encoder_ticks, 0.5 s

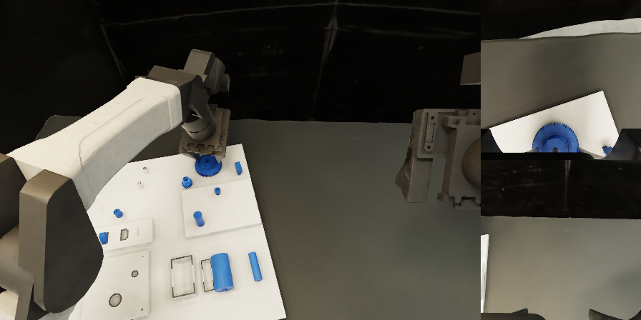R joints 1 72 70 -41 1 1, 336 -250 218, 73 -1 -68, -1 -100 0, 73. L joints -19 139 124 -51 -6 -12, 505 83 40, 42 -4 -91, -10 -100 0, 45. Camera 131 -18 539, 59 5 -80, 3 -100 -3
2054,2868,2849,1581,2059,2054,73,1834,3625,3456,1470,1984,1909,45

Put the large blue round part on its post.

2054,2868,2849,1581,2059,2054,73,1838,3631,3450,1475,1985,1911,45
